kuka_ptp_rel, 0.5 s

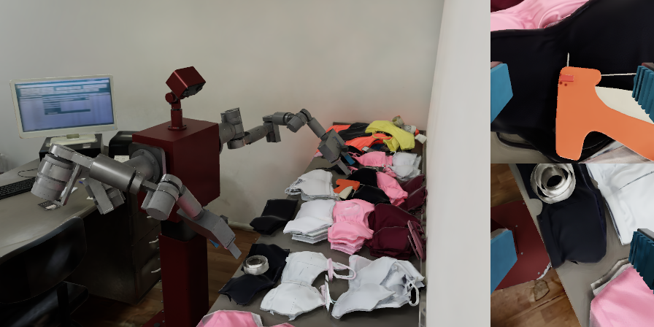R joints 31 39 130 92 -34 46 -68, 353 -266 179, 15 55 -82, 97 -26 0, 74. L joints -13 2 1 -118 -63 75 -35, 404 629 146, 62 25 -75, 14 -97 -21, 74. Torso joints 84. Base. Camera 986 -1220 848, -48 81 -34, 86 51 0

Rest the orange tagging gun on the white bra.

L: PTP_REL {A1 1.84, A2 -0.25, A3 1.91, A4 0.00, A5 2.20, A6 -3.45, A7 -0.94}
L: GRIP(66.7)
